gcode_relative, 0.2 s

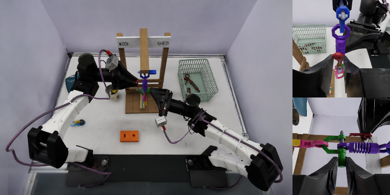R 248 -20 303, 33 95 -3, -3 4 100, 14. L 267 55 361, -3 -100 2, -100 3 4, 17. Camera -165 14 956, 51 -1 -86, 0 -100 1

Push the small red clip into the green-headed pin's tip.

T1 G91 G1 X0.0 Y0.0 Z0.0 A0.0 B0.0 C0.0 S0.0
T2 G91 G1 X1.1 Y0.1 Z-3.3 A-0.2 B0.2 C-0.5 S0.0
